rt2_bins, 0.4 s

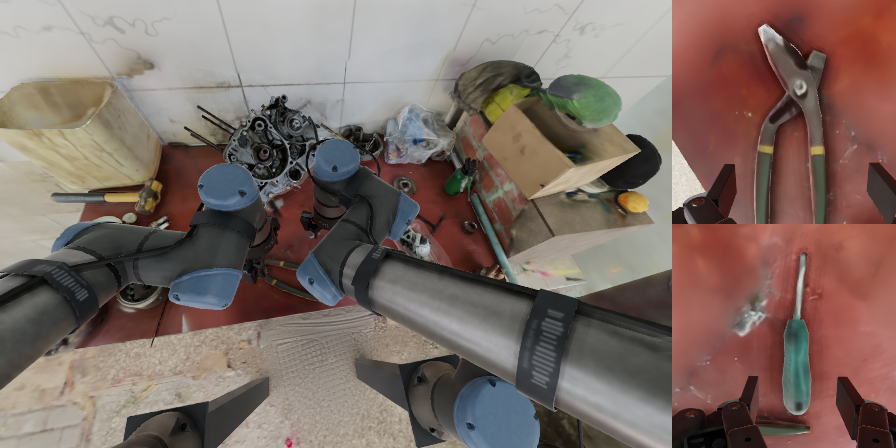R 414 -90 83, 0 0 -100, -36 -93 0, 55. L 365 71 97, -1 0 -100, 91 -41 0, 87. Camera 146 -24 697, 44 -14 -89, -15 -99 8

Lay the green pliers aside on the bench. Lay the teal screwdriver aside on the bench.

0 128 127 130 128 128 128 95 128 126 119 128 128 128 0
